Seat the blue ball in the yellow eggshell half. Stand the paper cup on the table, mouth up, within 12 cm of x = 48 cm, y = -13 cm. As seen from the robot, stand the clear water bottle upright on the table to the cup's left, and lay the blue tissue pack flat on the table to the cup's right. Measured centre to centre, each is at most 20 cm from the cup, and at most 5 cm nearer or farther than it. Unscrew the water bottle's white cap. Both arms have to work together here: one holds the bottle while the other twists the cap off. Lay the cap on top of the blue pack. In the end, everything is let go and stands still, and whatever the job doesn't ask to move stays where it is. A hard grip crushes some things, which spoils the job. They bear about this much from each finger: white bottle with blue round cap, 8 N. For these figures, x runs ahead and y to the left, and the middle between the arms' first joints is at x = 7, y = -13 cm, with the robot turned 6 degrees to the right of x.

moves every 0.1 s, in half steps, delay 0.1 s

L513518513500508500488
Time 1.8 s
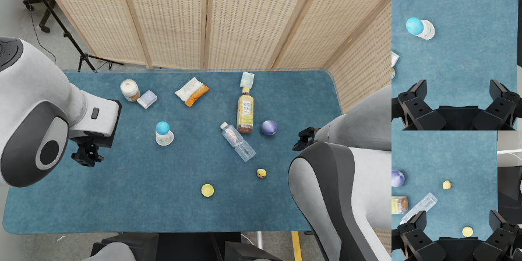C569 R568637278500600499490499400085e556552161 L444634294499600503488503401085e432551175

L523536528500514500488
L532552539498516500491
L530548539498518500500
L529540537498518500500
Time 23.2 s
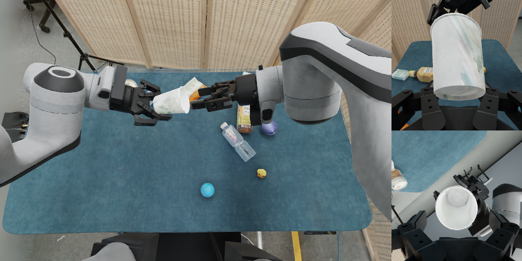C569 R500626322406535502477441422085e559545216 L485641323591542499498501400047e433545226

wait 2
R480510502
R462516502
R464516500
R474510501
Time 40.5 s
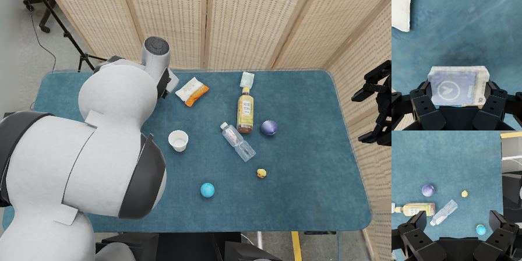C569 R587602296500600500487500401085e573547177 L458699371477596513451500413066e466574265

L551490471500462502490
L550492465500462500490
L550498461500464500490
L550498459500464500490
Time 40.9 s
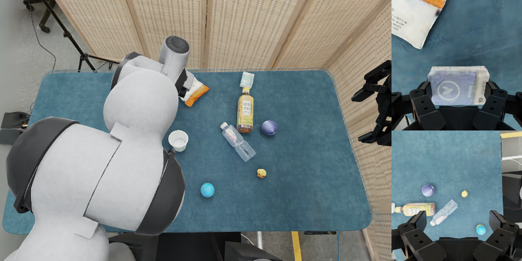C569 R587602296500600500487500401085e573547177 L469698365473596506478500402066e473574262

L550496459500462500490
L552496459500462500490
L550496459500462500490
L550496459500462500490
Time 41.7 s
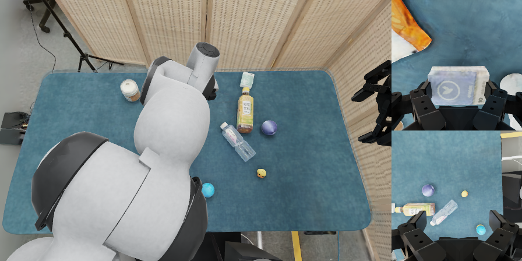C569 R587602296500600500487500401085e573547177 L491698347474596490535500406066e481574254

L552498457500462500490
L552496459500462500490
L552496459500462500490
L552496459498462500490
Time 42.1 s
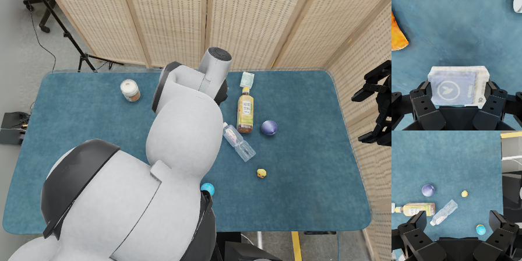C569 R587602296500600500487500401085e573547177 L502698338478596483560500420066e484574251

L550496459500464500490
L550498459500464500490
L543504454500462498490
L535508451498462498490
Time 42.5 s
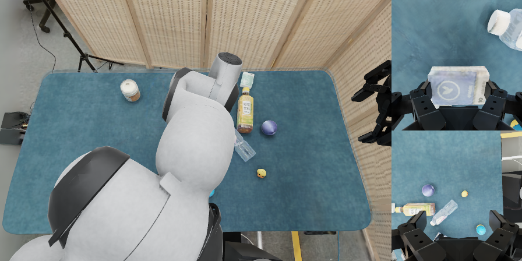C569 R587602296500600500487500401085e573547177 L512698329483596478581501441066e486574248

L517518449500464498490
L511524453500468500490
L505518468500480498490
L504516480500486498490
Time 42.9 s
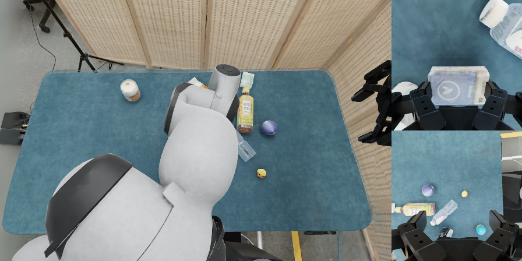C569 R587602296500600500487500401085e573547177 L516703319489596474593501462066e487572245

L502516484500486498490
L500520480500488498490
L503514486502492498490
L505510494
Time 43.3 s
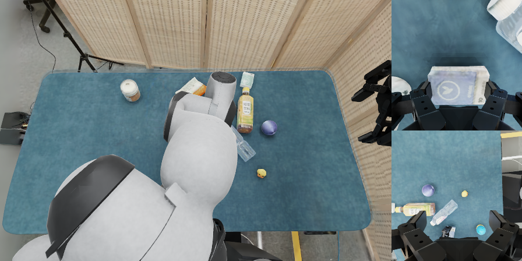C569 R587602296500600500487500401085e573547177 L515707316492596473596500471066e487573245

L504510498
L502514500
L502516500
L504514500
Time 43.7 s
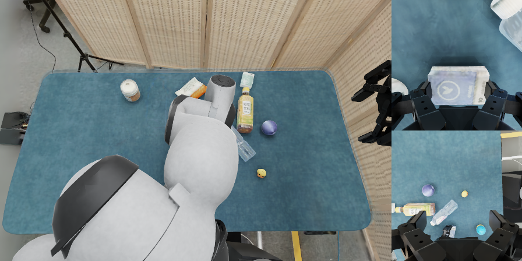C569 R587602296500600500487500401085e573547177 L515709315492596474596501472066e488573245

L504512500
L504506500
L504502500
L504500500
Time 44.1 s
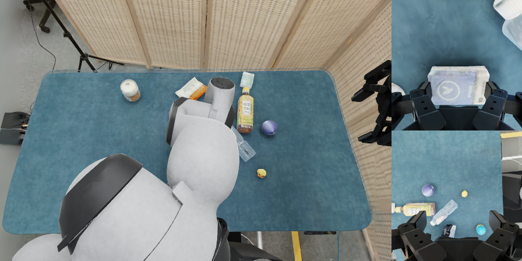C569 R587602296500600500487500401085e573547177 L515711315492596474596500472066e489574245

L504500500
hold
hold
hold
L502498500500500500519
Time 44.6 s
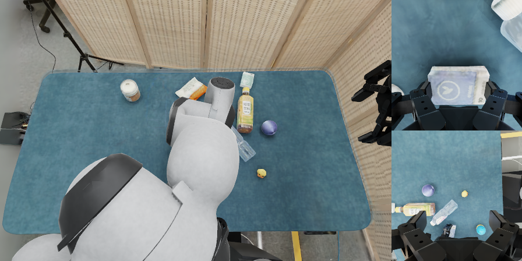C569 R587602296500600500487500401085e573547177 L516711315492596474596500472066e489574245

L500498500500500500519
L500500500500500500519
L498500500500500500513
L507456509498494500500
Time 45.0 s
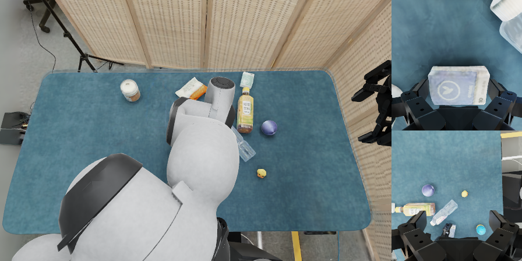C569 R587602296500600500487500401085e573547177 L516711315492596474596500472083e488574245

L516412518496488500500
L531410513490476499500
L536448502488466501500
L543498494488464501500
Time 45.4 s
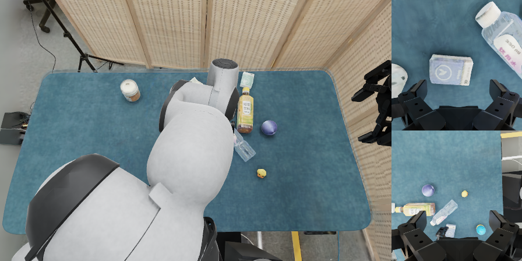C569 R587602296500600500487500401085e573547177 L520696318498595469599498486085e485570245

L549502497488464499500
L546494500486462497500
L544494502486462497500
L546500500488464499500
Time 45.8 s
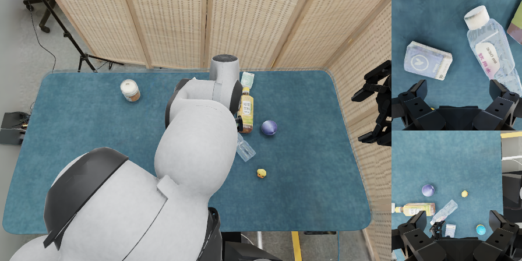C569 R587602296500600500487500401085e573547177 L530696317509592461599497515085e486573248

L551502497488464499500
L544500498490468499500
L532500501490474497500
L528498501492478499500
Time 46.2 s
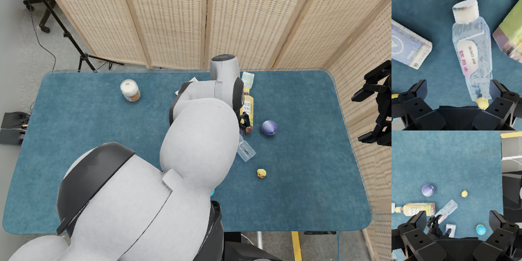C569 R587602296500600500487500401085e573547177 L539696317521588457592498539085e487576250

L518498500496488500500
L514500499498490500500
L514500499496488500500
L514502499496488500500
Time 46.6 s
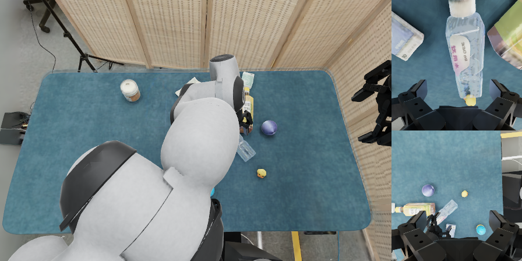C569 R587602296500600500487500401085e573547177 L543696317526586457587499549085e487577251

L516502502496488500500
L516500502496488500500
L516500502496488500500
L510500501498494500500
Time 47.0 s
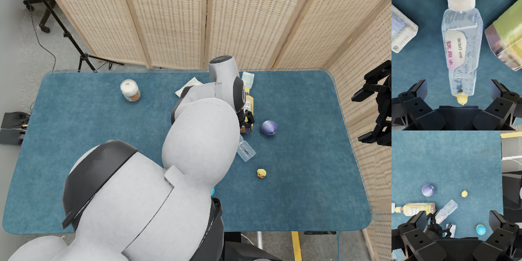C569 R587602296500600500487500401085e573547177 L546696316530585456582500557085e487577251

L504500500
hold
hold
hold
L509520493500498500490
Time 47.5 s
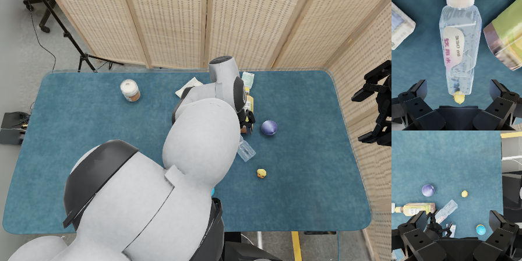C569 R587602296500600500487500401085e573547177 L547696316531585456581500558085e487578251

L515536487502498500490
L513534489502498500493
L511524489
L509516491
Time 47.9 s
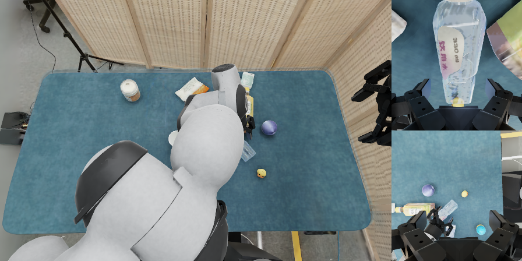C569 R587602296500600500487500401085e573547177 L549702314531585457581500559074e489580251

L509522489
L505518492
L504510496
L504506496
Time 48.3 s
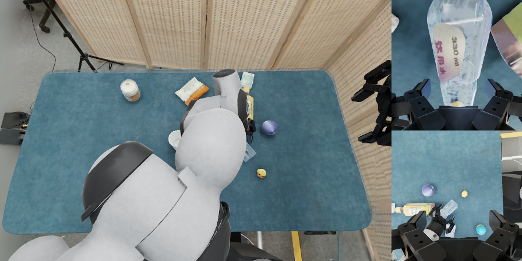C569 R587602296500600500487500401085e573547177 L551705313531585457581500559075e490581252

L505512492
L505516492
L505514494
L505512494
